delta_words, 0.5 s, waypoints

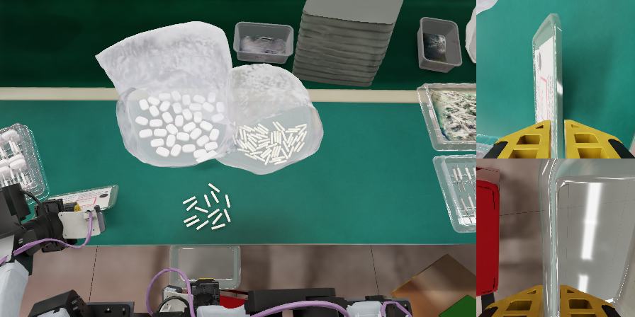R -47 940 64, -2 87 49, -1 -49 87, 7. L -327 776 205, 17 84 52, 17 49 -85, 5. Camera 869, 3 91 40, 100 -3 0

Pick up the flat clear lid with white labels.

R right 0 close 4 L right 193 up 40 away 52 tipnear 13 cw 8 tipright 3 close 5
